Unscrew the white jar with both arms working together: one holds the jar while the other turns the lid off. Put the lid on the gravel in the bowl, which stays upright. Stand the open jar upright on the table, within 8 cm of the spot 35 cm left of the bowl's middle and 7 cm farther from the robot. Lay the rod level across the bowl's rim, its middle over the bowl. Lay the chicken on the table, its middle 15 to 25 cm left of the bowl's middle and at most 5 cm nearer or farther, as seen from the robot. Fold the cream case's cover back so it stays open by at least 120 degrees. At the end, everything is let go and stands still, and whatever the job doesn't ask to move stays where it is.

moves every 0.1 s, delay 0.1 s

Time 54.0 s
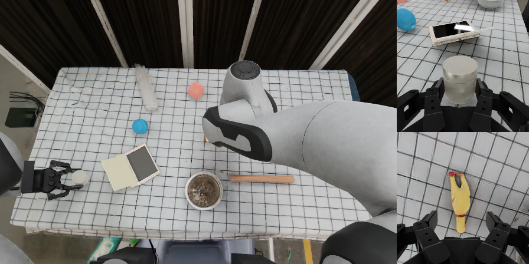C568 R536687329500600499523499403073e564555239 L404698282578560517520502402045e425565254

R501499503 L499502500
R501500503 L499502500
R501500502 L499502500
R502500502 L499502500
R501500502 L499502500
L499502500
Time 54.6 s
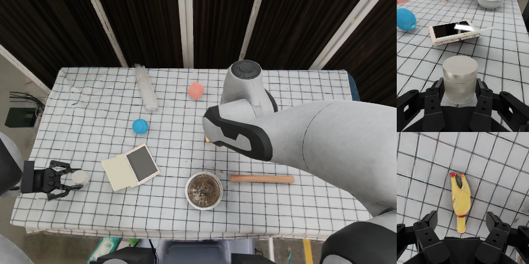C568 R537687330500600499523499403073e564555239 L404698282578560517520502402045e425565254

L499502500
hold
hold
L499500501
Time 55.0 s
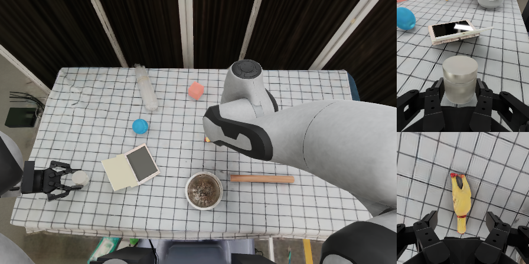C568 R537687330500600499524499403073e564555239 L404699281578560516520501402045e425565255

L499500502
hold
hold
hold
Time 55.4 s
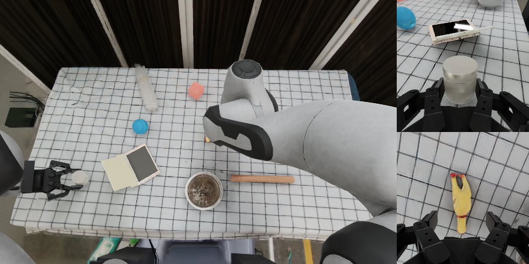C568 R537687330500600499524499403073e564555239 L403699282578560516519501402045e425565255

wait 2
R502516501500498501500
R504528502500495501500
R505531502500495500500
R505534501500496500500
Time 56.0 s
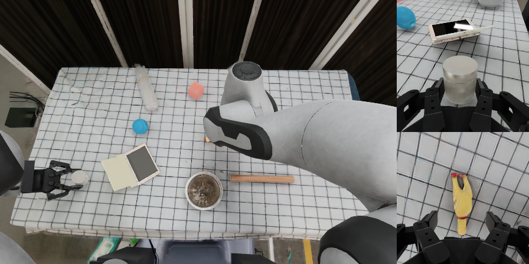C568 R537690330499600500526500403073e565556241 L403699282578560516519501402045e425566255

R504531501
R503527502
R502518502
R501515503
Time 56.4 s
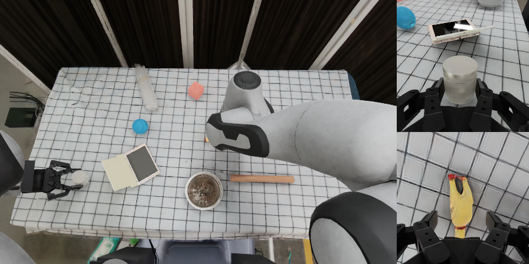C568 R538699330498600499527500404073e565560246 L403699282578560516519501402045e425566255

R501513504
R501512504
R501513504
R500513503
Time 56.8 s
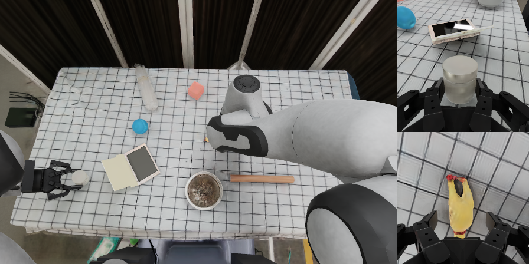C568 R538702330497600499528500404073e565562248 L403699282578560516519501402045e425566255

R500513503
R499513503
R499510503
R499507504
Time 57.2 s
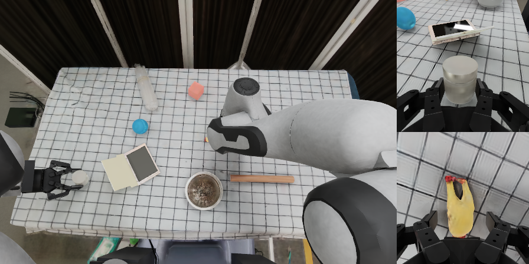C568 R538705329497600499528500404073e566563249 L404699282578560516519501402045e425566255

R499504504
R500503504
R500502503
R500503503
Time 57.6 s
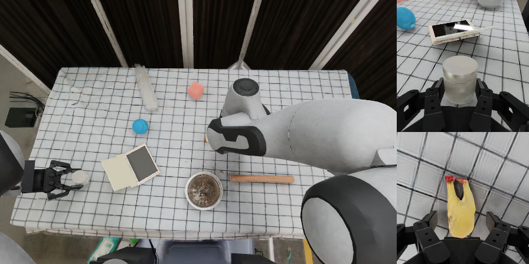C568 R538706330497600499528500404073e565564250 L404699282578560516519501402045e425566255

R499503502
R498502501
hold
hold
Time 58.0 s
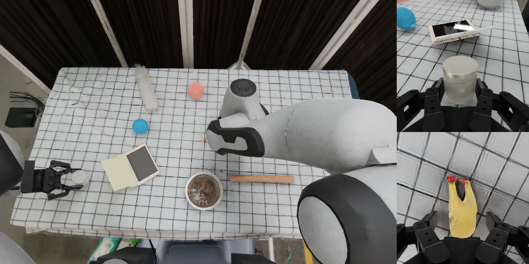C568 R538706330499600500529500404073e565564250 L404699282578560516519501402045e425566255

hold
hold
hold
hold
R500500500500500500460
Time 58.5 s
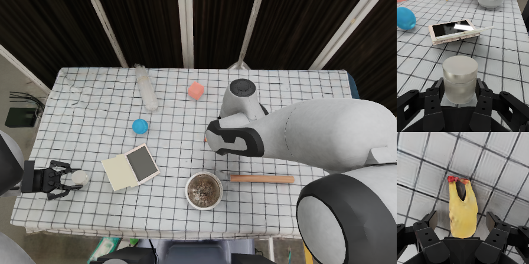C568 R538707330499600500529500404073e564564251 L403699282578560516519501402045e425566255

R500500500500500500460
R500500500500500500460
R500500500500500500460
R500500500500500500460
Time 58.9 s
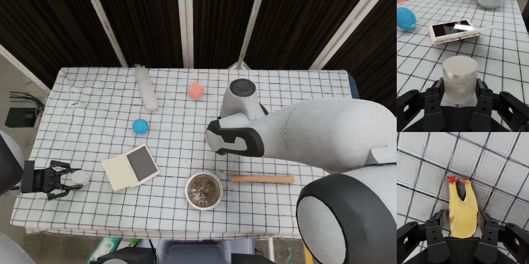C568 R538707330499600500528500404046e564564251 L403699282578560516519501402045e425566255

R500500500500500500460
R500500500500500500469
R500500500500500500471
R500500500500500500471
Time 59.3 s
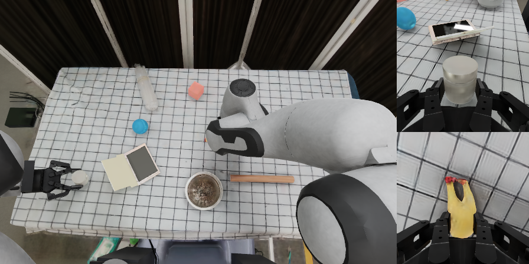C568 R538707331499600500529500404029e564564250 L403699282578560516519501402045e425566255

R500500500500500500471
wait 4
R500477500
R500454499
R489442488
R478437474499498500490
R470453462498497500490
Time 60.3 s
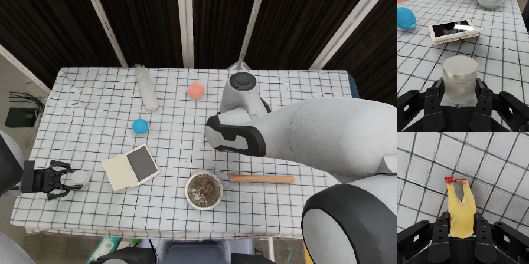C568 R536698332500600502529502404029e564561246 L403699282578560516519501402045e425566255

R467472452498497500490
R467488448497497500490
R479496458497499500490
R479497461497499501490
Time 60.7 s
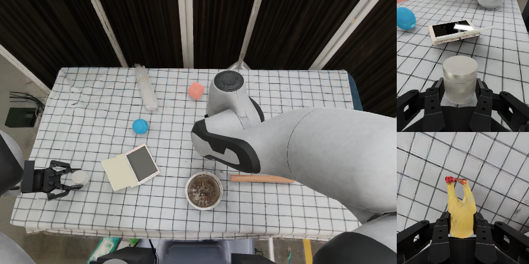C568 R525689324500600502533501406029e561555238 L403699282578560516519501402045e425566255

R477496463498499501490
R472495460499498501490
R478495467
R476494465500498501490
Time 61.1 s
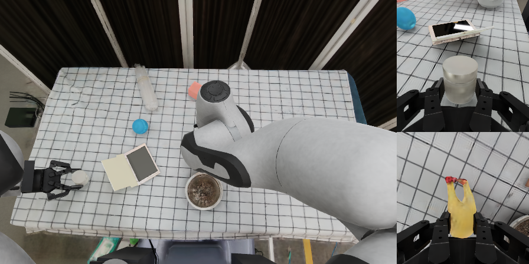C568 R518690315500600500535500406029e559553235 L403699282578560516519501402045e425566255

R475494463
R472495460500498501490
R479495467
R478495466
